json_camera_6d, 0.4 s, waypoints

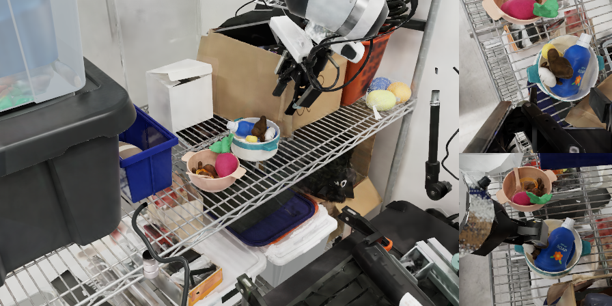R 124 -116 1015, -41 70 59, -35 -71 61, 64. Camera 636, 0 -83 -56
{"arm": {"position": [0.124, -0.116, 1.015], "rotation": [-0.844, -0.044, -0.534, -0.349, -0.711, 0.610], "gripper": 0.064}}

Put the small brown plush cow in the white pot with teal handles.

{"arm": {"position": [0.123, -0.118, 1.017], "rotation": [-0.843, -0.041, -0.536, -0.353, -0.709, 0.610], "gripper": 0.064}}
